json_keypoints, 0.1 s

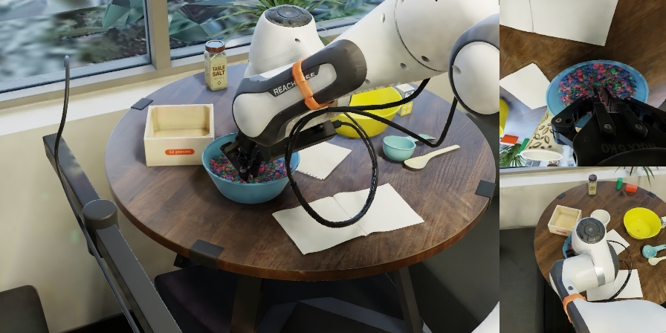R 595 176 45, 28 8 -96, -27 96 0, 17. Camera -415 506 759, 79 -26 -55, -31 -95 0
{"arm": {"points": [561.0, 166.1, 160.0, 599.5, 158.3, 45.1, 589.6, 193.4, 45.2]}}

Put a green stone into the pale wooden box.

{"arm": {"points": [565.9, 168.1, 156.9, 604.1, 161.0, 42.0, 594.4, 195.7, 42.2]}}
